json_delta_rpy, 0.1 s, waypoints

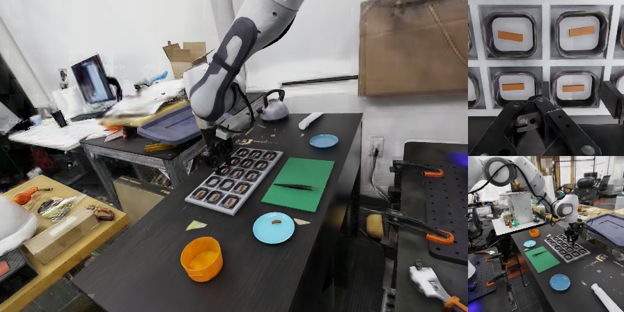R 709 -29 23, -1 0 -100, 5 100 0, 58. Camera 225 530 450, 54 -70 -47, -84 -50 -22

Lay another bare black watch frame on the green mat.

{"arm": {"position": {"x": -6.7, "y": 4.0, "z": 16.3}, "rotation": {"roll": 0.2, "pitch": -0.3, "yaw": 0.2}}}
